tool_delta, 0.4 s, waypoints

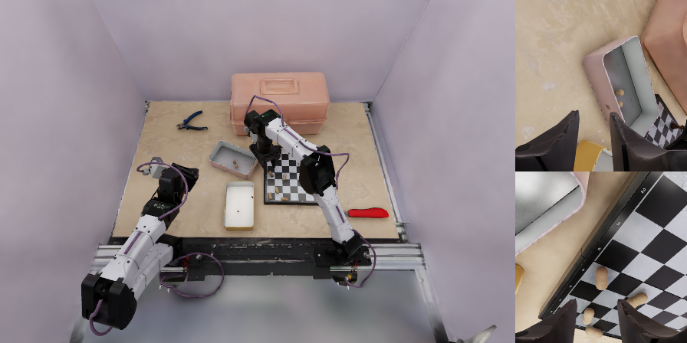R 51 893 508, 1 100 -1, 86 -1 50, 35. L -239 825 440, -6 49 87, 57 -70 43, 28. Camera 962, 0 88 48, 100 -1 0

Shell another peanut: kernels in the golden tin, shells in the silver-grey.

R508504527500499500501 L500500500499500500501
